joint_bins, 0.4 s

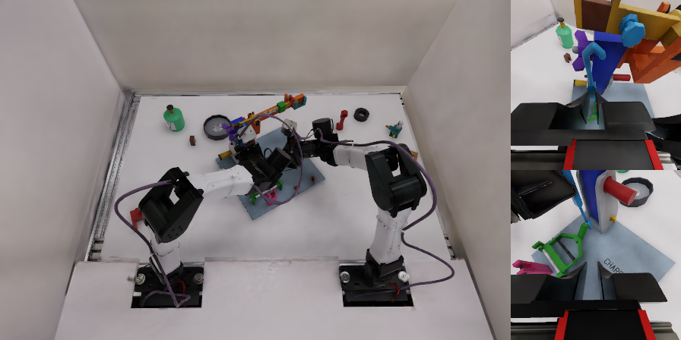R joints 19 112 64 7 -54 -28, 381 -34 70, 14 91 -39, 97 -20 -13, 20. L joints -51 106 68 -13 -72 -56, 374 87 138, 86 45 -24, 49 -87 12, 14. Camera -169 41 950, 50 1 -87, -1 -100 -1

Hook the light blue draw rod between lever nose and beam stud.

128 128 128 128 128 128 54 128 125 128 127 128 134 0
